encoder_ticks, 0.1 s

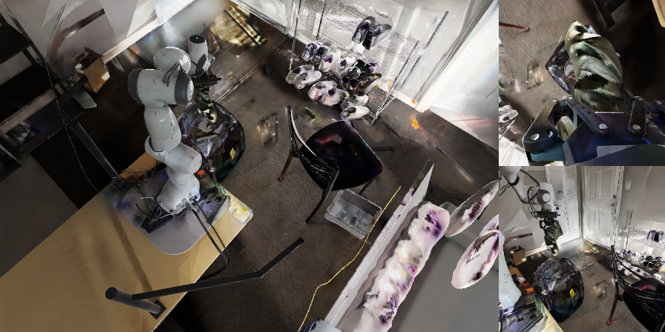R joints 10 -2 19 -137 6 136 -24, 426 255 180, -3 7 -100, -76 65 7, 75. Camera -357 -661 1504, 38 29 -88, 61 -79 1
2158,2031,2270,491,2119,3600,1780,75

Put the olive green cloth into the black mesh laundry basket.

2196,2178,2285,529,2052,3724,1874,37
